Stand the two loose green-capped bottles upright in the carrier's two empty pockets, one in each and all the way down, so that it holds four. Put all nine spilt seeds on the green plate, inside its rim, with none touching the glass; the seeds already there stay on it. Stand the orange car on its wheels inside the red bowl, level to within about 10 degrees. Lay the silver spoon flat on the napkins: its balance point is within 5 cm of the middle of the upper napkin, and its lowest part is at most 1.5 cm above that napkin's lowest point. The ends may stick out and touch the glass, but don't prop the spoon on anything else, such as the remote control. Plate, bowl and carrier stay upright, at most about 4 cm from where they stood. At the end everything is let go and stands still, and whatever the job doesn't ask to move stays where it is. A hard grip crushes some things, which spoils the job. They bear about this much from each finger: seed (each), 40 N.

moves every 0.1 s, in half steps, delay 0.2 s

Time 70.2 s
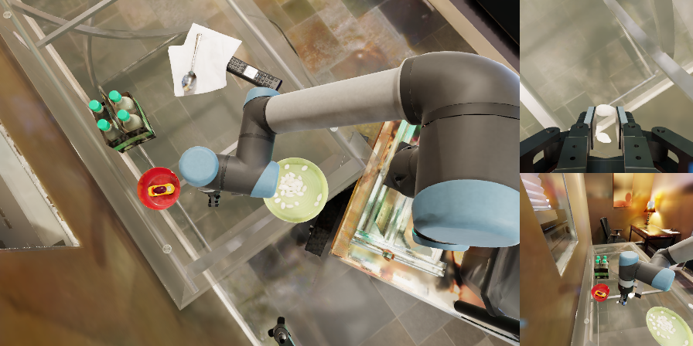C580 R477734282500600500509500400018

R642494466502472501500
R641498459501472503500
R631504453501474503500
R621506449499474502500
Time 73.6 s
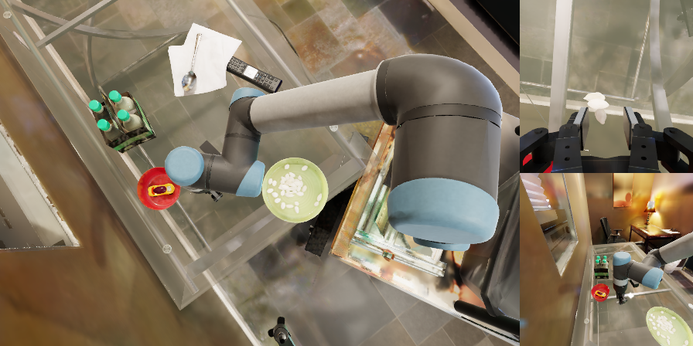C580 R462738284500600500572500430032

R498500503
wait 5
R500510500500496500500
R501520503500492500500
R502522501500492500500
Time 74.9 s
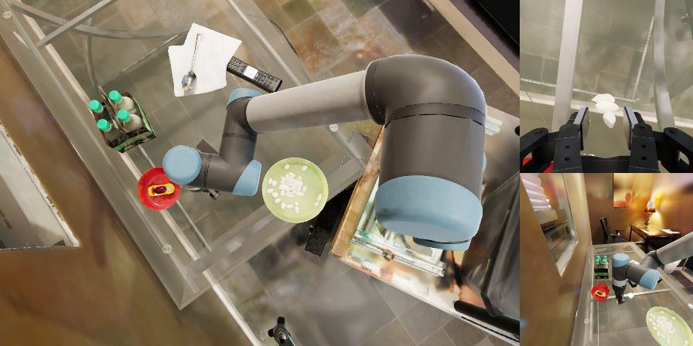C580 R461741285500600500574500433032

R503504499
R503502499
R503502499
R504502498
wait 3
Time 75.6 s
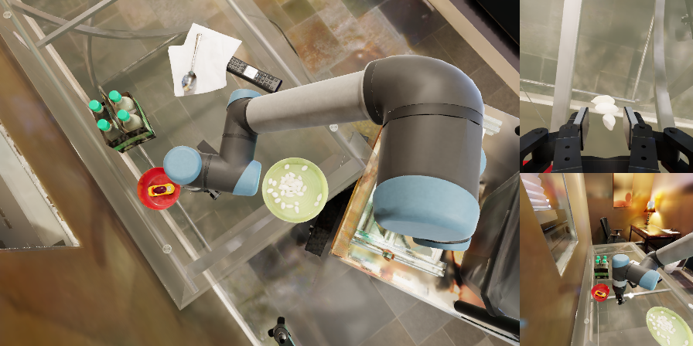C580 R461741285500600500574500433032

hold
R500500500500500500486
R500500500500500500486
R500500500500500500487
hold
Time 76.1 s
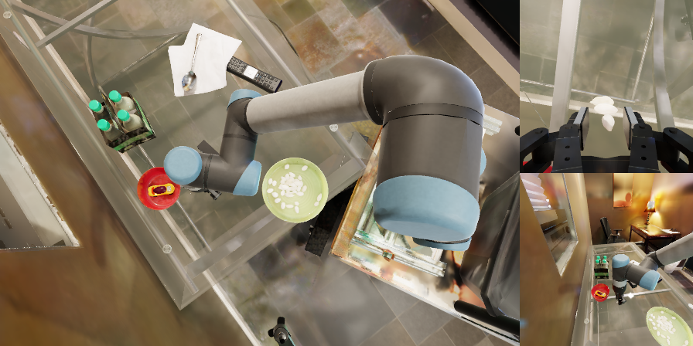C580 R461741285500600500574500433026

hold
hold
R504488498
R509476496
R545464487
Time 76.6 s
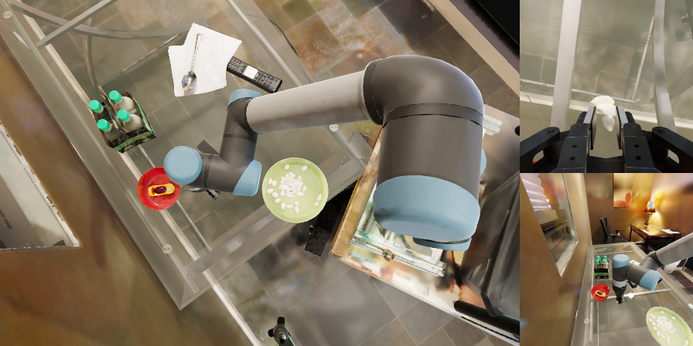C580 R461741285500600500574500433018

R579460477
R616464467
R628468462
R638478461
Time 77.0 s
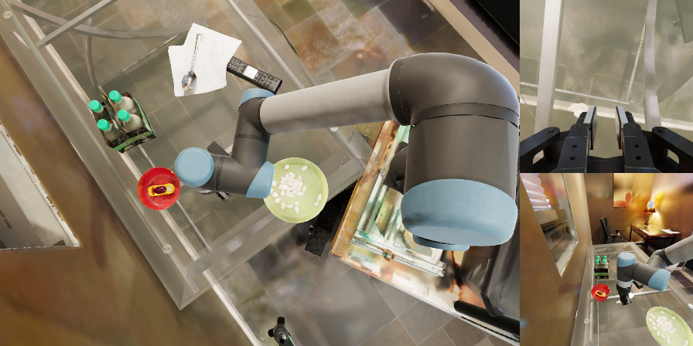C580 R471736282501600500574499433018

R638482461
R629494463
R621500466
R594514472
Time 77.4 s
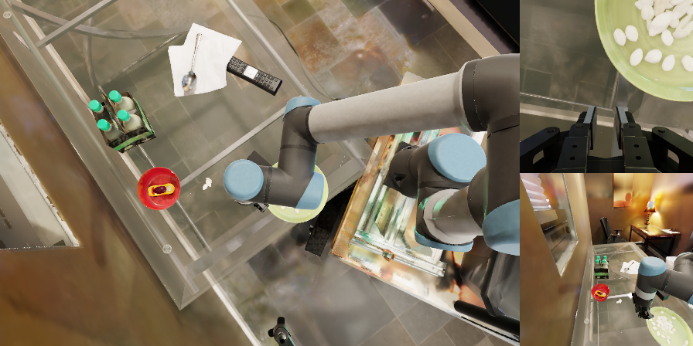C580 R495733276501600500574499433018

R574524477
R538528488
R518524494
R498512499
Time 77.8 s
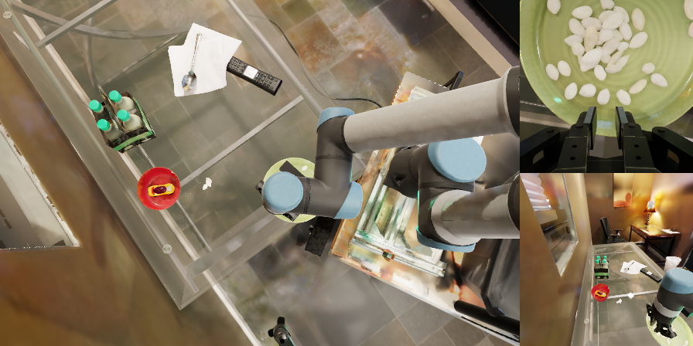C580 R512736271501600500574500433018

R500506500
hold
hold
hold
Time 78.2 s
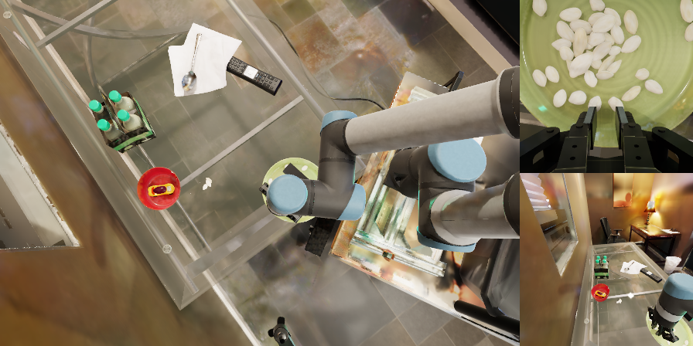C580 R513738271500600500574500433018

hold
R498500499500500500513
R498500499500500500513
R496486500500500500513
R492472502
R455466513
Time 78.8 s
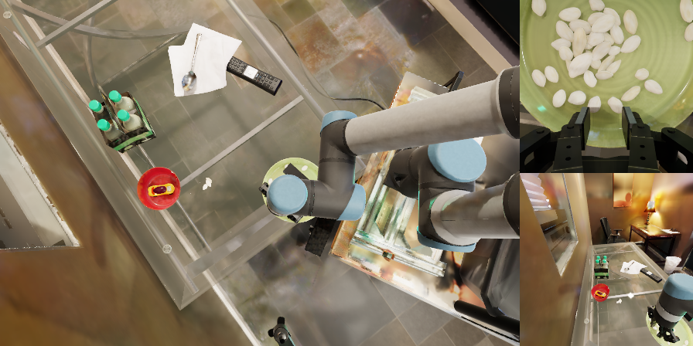C580 R513738270500600500574500433031

R421470523
R383488532
R373502536
R365518538
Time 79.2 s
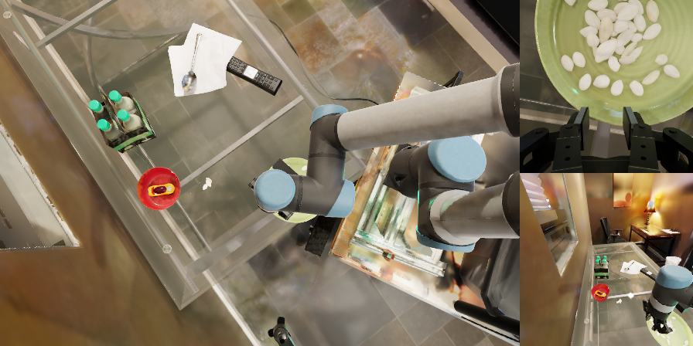C580 R505733273500600500574500433031

R364520540
R373520536
R382518534
R406512528
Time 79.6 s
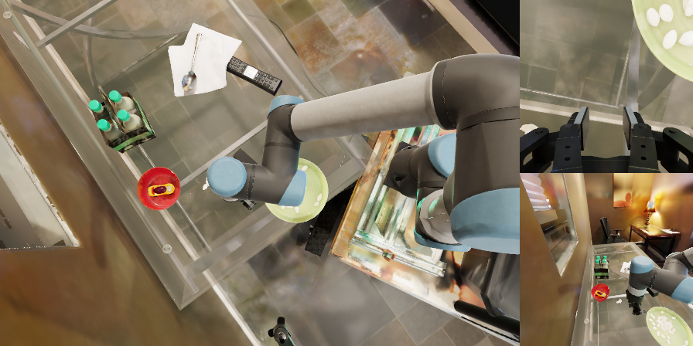C580 R478736280500600500574500433031

R423510524
R450504517
R465504512
R484502507
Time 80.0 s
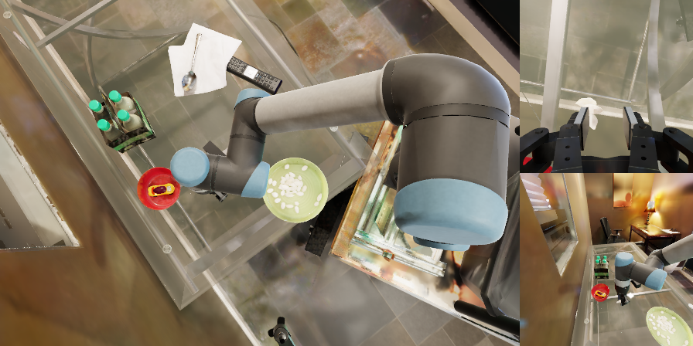C580 R463738284500600500574500433031

R493502503
hold
hold
R500504500
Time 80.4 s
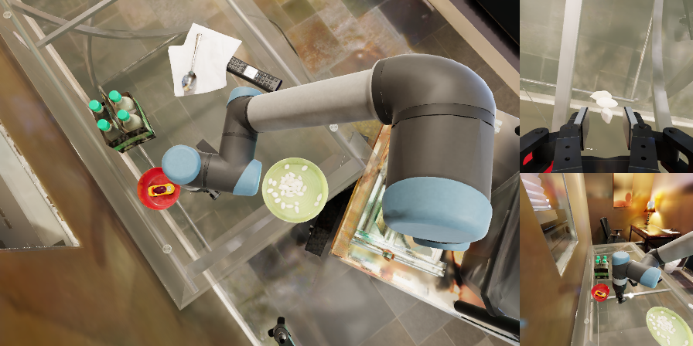C580 R461738285500600500574500433031

R502508497
R502512497
R502516497
R501516498
R501516498
R504512498
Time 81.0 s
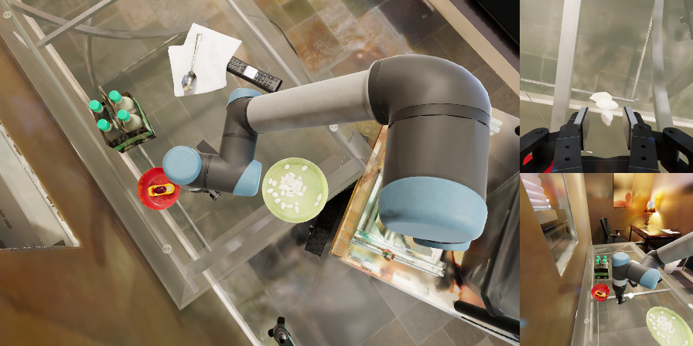C580 R461740285500600500574500433031

R504510498
R504504498
R503504499
R503502499
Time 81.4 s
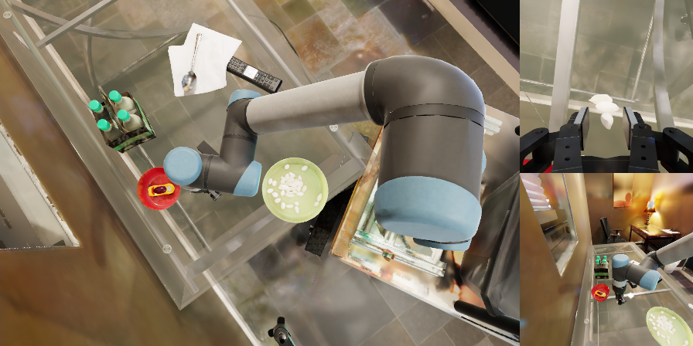C580 R461741285500600500574500433031

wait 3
R501500498500500500487
R501500498500500500487
R501500498500500500487
hold
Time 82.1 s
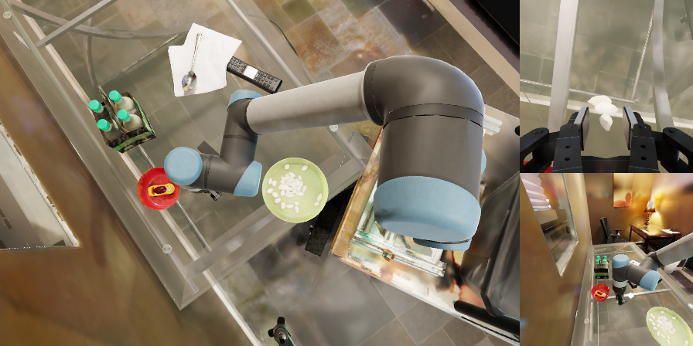C580 R462742284500600500574500433025

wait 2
R504488498
R508476498
R545464487
R578460479
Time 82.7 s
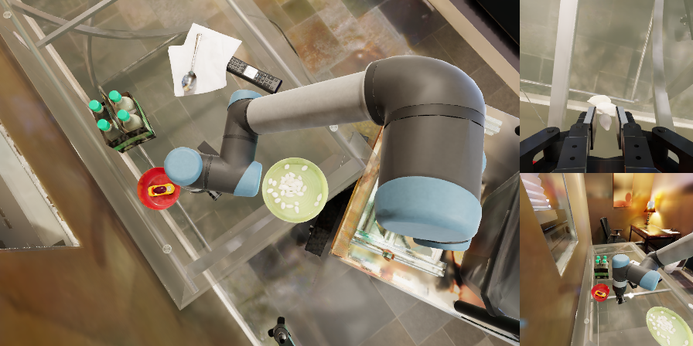C580 R462741284500600500574500433018

R616462467
R627468464
R636478460
R635482462
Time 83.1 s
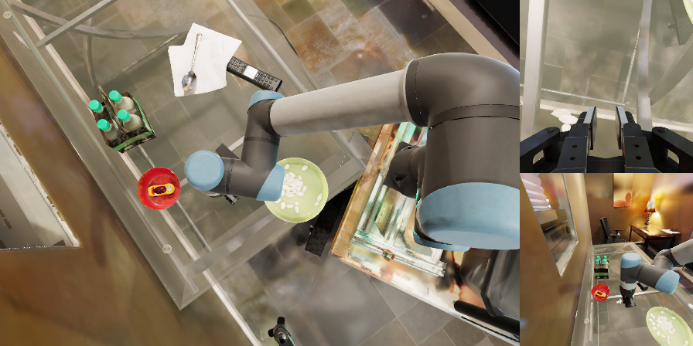C580 R477735280501600500574499433018

R628492465
R620500467
R593516474
R571524480
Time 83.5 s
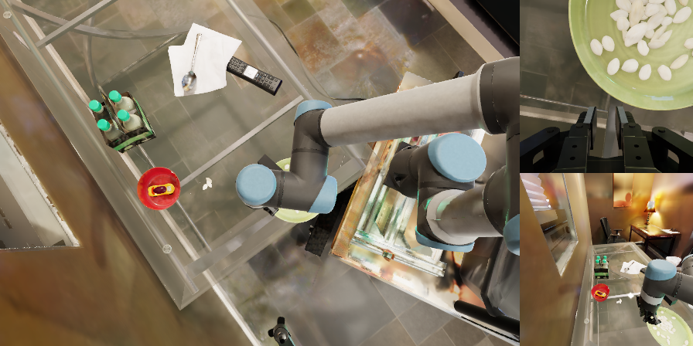C580 R501733274501600500574499433018

R537528489
R516524496
R500512500
R498504499
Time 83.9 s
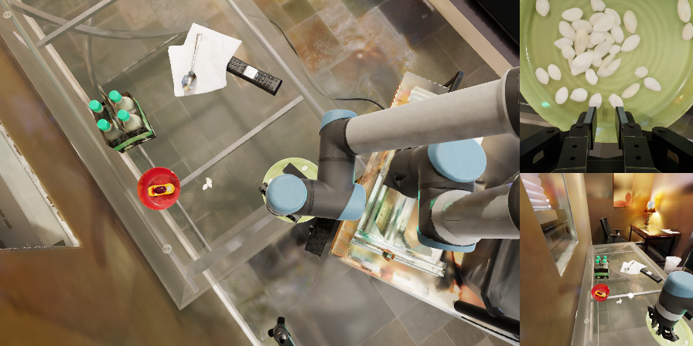C580 R513737270501600500574499433018

hold
hold
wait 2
R497500501499500502513
R497500501499500502513
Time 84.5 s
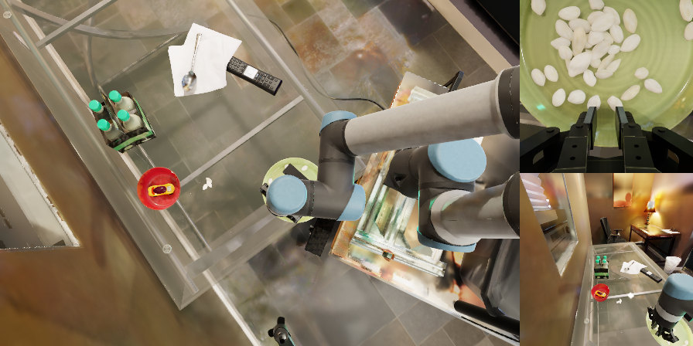C580 R513738270501600500574500433018

R496486502500500500513
R495472501
R458466512
R422472521
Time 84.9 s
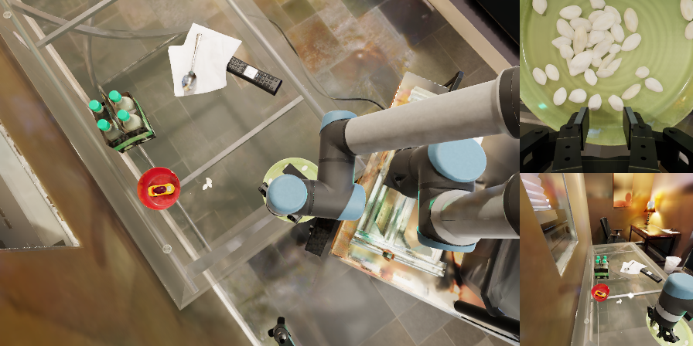C580 R513736270501600500574499433031

R385488531
R374502534
R365516538
R365520538
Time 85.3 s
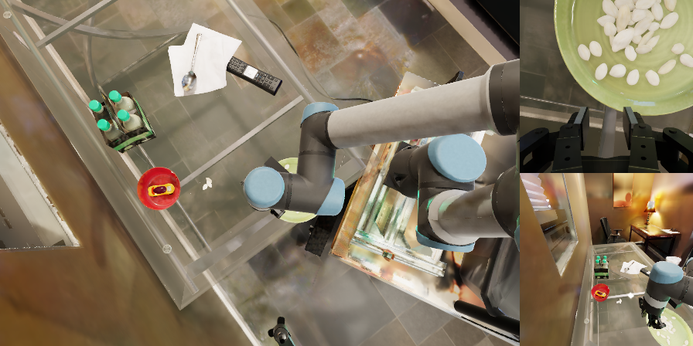C580 R499733274500600500574500433031

R375522537
R386520534
R408514529
R423510524
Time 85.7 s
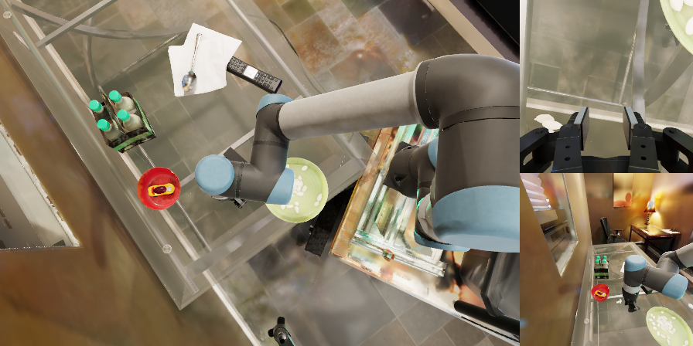C580 R476736280500600500574500433031

R450506517
R466504514
R486502508
R492502505
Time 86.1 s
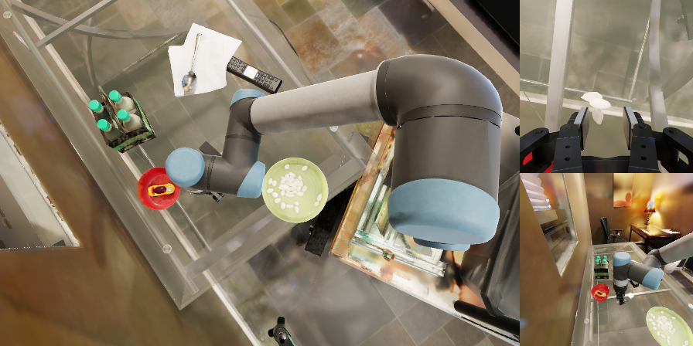C580 R463738283500600500574500433031

hold
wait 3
R501500503500492500500
R502502501500484500500
R504504500500470500500
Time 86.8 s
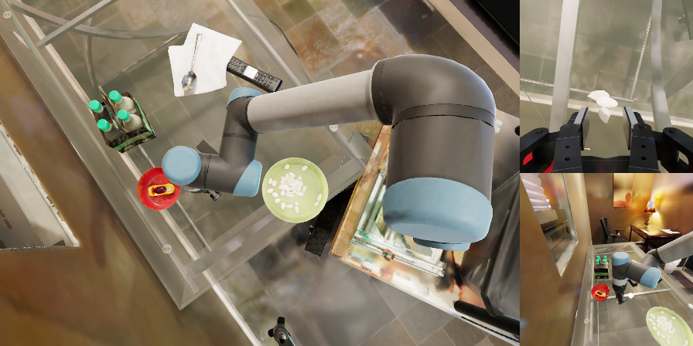C580 R462738284500600500575499434031

R507506500500464500500
R509506501500470500500
R507504500500480500500
R504508500500492500500
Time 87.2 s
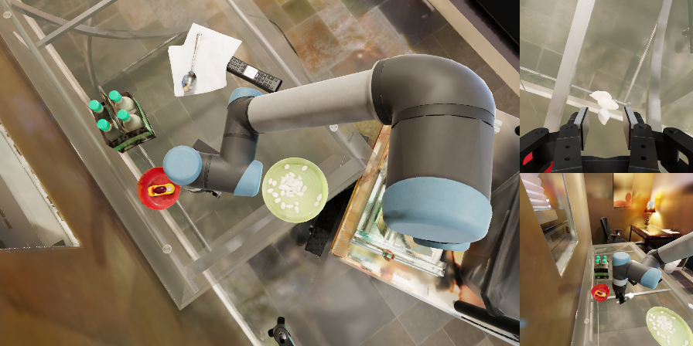C580 R462739284500600500586500449031

R503512499
R503514499
R505514499
R505510499
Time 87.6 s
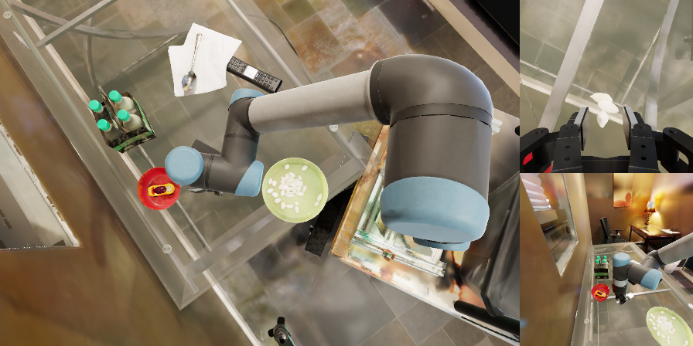C580 R462740284500600500588500452031

R505510499
R504506498
R503504499
R505502499
